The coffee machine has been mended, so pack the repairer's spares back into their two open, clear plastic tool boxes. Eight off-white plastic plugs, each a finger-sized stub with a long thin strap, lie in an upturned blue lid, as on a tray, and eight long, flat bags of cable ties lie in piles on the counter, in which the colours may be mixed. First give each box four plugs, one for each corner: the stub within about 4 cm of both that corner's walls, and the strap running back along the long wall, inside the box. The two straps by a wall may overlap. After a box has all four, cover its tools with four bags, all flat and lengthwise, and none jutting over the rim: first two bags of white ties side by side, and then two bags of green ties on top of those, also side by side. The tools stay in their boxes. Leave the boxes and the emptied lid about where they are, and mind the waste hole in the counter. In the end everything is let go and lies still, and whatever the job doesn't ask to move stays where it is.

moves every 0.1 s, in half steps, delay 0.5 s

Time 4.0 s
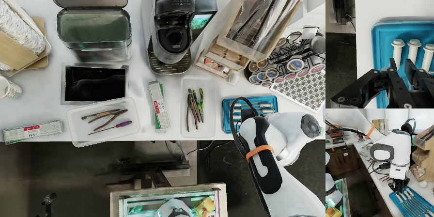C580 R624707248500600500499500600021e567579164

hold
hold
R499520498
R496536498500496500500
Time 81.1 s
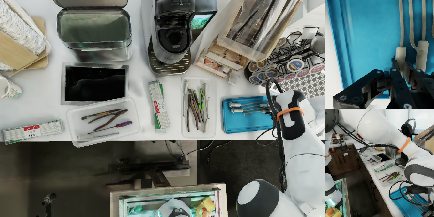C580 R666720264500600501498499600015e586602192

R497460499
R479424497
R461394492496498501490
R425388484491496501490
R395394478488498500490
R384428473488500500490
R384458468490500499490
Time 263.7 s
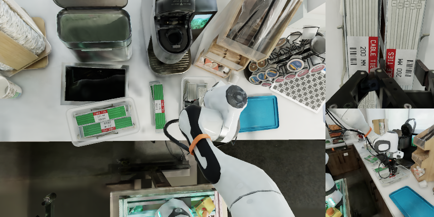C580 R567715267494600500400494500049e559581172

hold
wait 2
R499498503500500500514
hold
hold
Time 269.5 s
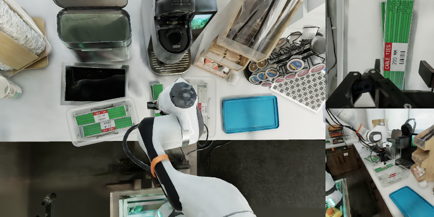C580 R531706265500600500400500492062e550578166

R501528504
R502526503
R502520503
R502520503
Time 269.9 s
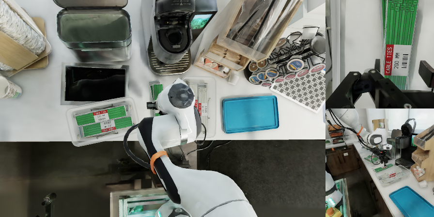C580 R531712266500600500400500492062e551580170

R502520503
R501518502
R503514501
R503510501
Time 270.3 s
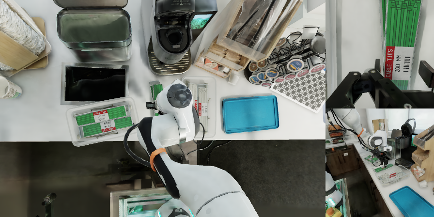C580 R530715266500600500400500492062e551581172

R504506502
R504504502
R504504502
R504504502
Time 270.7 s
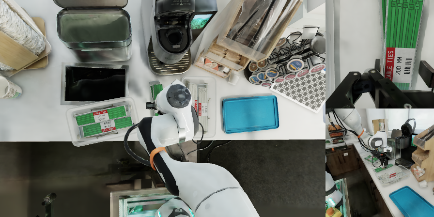C580 R530717266500600500400500492062e551581174

R502504503
R501504502
R501502502500500500460
R498500501500500500460
R498498501500500500460
R498498501500500500460
R498498501500500500460
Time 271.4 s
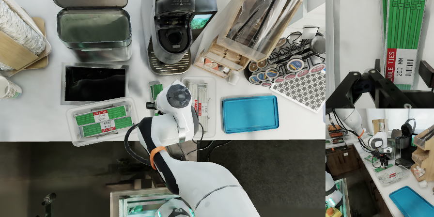C580 R531718266500600500400500492062e551582174

R498498501500500500460
hold
hold
hold
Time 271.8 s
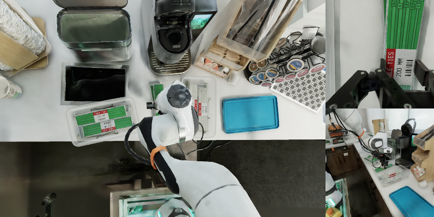C580 R531718266500600500400500492049e551582175

hold
hold
R498480501
R498460501
R503422501
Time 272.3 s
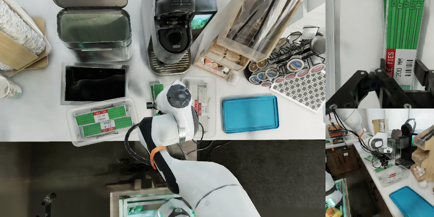C580 R531718266500600500400500492049e551582174

R507388493500504500490
R533382488
R560392485498506501490
R582426483
R592456483
R594480484495502503490
R592494483496502505490
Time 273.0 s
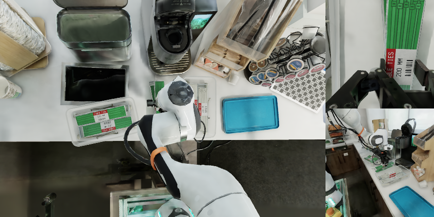C580 R531710269500600501400500493049e551580171

R590496484496500505490
R587496484496500505490
R587496484496500505490
R586496485496500505490
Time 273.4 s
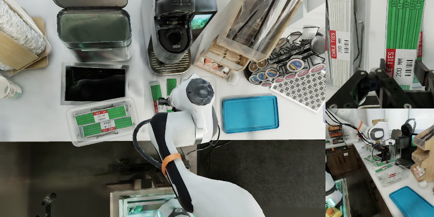C580 R545699269502600502400502497049e553577163

R585496488496500505490
R584496490496500505490
R584504493496498505490
R579512496496496505490
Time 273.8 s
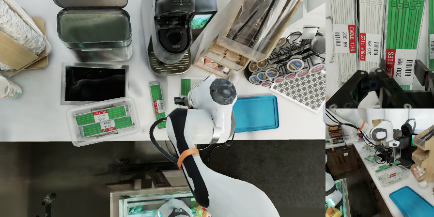C580 R557699269502600502400502499049e555577163

R556512497496496505490
R531530499497496507490
R513540501499496506490
R505544504499496506490
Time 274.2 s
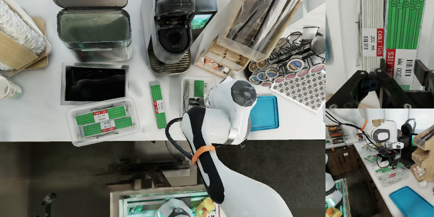C580 R571699268502600502400502502049e557577163

R502544503501496504490
R501540502501496504490
R501532502501496504490
R500526500501496504490
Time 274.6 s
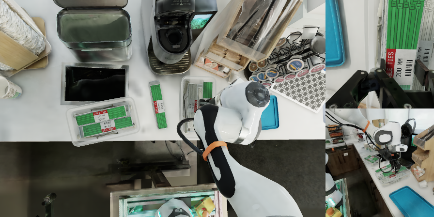C580 R580702267502600500400502502049e559578166

R502518499501496504490
R502516499503496505490
R502516499503496505490
R503520498503496505490
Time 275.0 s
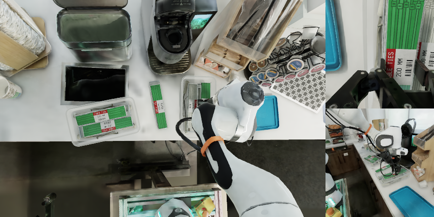C580 R580708268502600499400502501049e560580169

R502518496
R501514494
R501508494
R501504494
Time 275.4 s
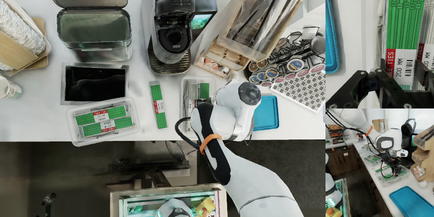C580 R580710268501600499400501501049e560580171

R501502494
R501502494
R501502494
R499502496
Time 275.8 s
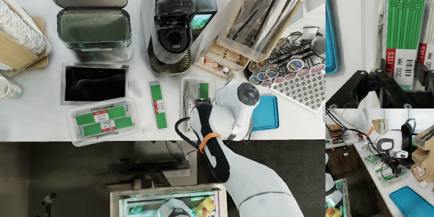C580 R580712268501600500400501501049e560581172

R496500498
R494498499
R494498499
R496498498
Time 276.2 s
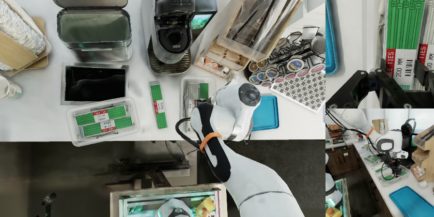C580 R581712268500600500400500500049e560581172

R496498498
hold
hold
hold
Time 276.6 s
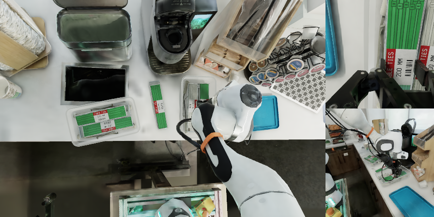C580 R581713268499600500400499499049e561581172

hold
hold
hold
hold
R503498501499502498514
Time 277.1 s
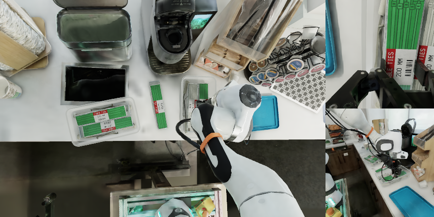C580 R580712268499600500400499499049e561581172

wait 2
R503498501499502498496
R502500499497502499490
R502502499497500499493
hold
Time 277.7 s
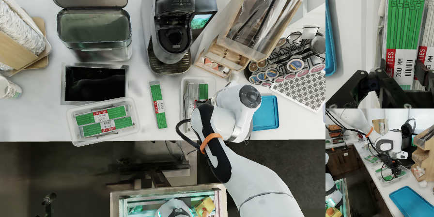C580 R580712268499600501400499499052e560581171

hold
hold
hold
hold
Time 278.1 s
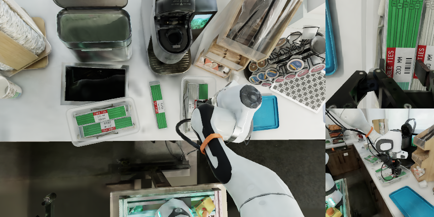C580 R580712268499600501400499500052e560581171

hold
R502502503
R501502504
R501502504
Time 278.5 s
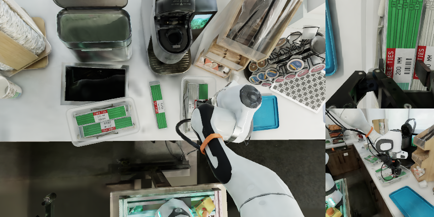C580 R580712267499600500400499500053e560581171

R501502504
R501504502
R501504502
hold
